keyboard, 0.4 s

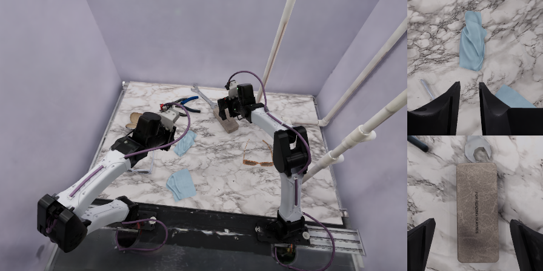R 134 816 679, -39 62 69, 88 1 48, 88. L -122 730 457, 41 60 69, 86 1 -51, 22. Camera 923, 1 84 54, 100 -2 0

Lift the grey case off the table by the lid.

R> f1 L> w1
